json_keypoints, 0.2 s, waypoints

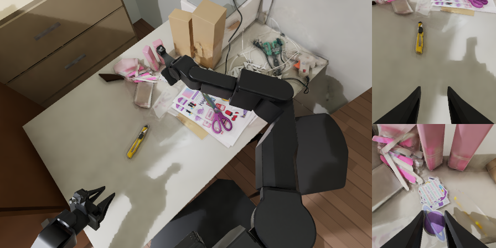R 726 -306 57, 60 4 -80, 8 -100 1, 29. L 469 129 97, 30 -73 -61, -93 -37 0, 38. Base. Camera 260 -96 722, 34 -17 -92, -62 -78 -9
{"right": {"points": [653.4, -311.3, 152.7, 723.9, -281.7, 57.0, 727.9, -330.3, 57.3]}, "left": {"points": [433.7, 216.7, 170.3, 442.2, 118.1, 96.5, 496.0, 139.7, 96.6]}, "base": [0.0, 0.0, 0.000]}

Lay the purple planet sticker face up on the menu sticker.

{"right": {"points": [655.8, -310.1, 151.9, 726.4, -282.8, 56.2, 729.9, -326.8, 56.4]}, "left": {"points": [433.7, 216.8, 170.2, 442.0, 118.1, 96.4, 496.2, 139.9, 96.5]}}
